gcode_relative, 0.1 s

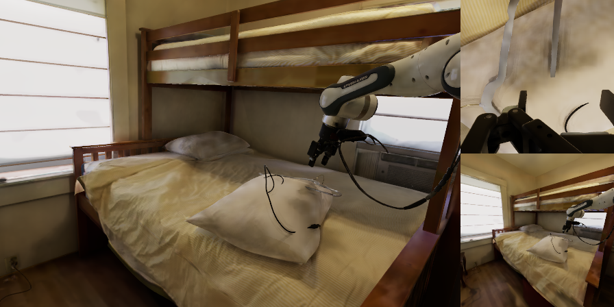R 677 -391 290, 26 -1 -97, 13 99 2, 78. Camera 162 569 538, 71 -67 -21, -68 -73 6

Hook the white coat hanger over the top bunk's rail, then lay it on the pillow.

G91 G1 X0.3 Y-0.2 Z-0.4 A0.0 B0.1 C0.2 S88.2
